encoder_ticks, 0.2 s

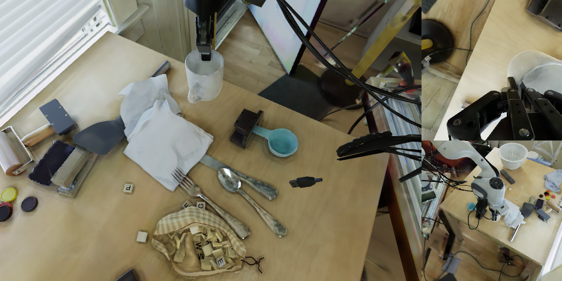R joints -10 22 -11 -116 8 136 -26, 556 -208 150, -1 4 -100, -2 100 4, 7. Camera 518 204 535, 3 -45 -89, -100 -7 0
1931,2302,1921,729,2134,3600,1750,7

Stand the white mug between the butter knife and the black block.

1975,2238,1912,639,2097,3643,1820,0
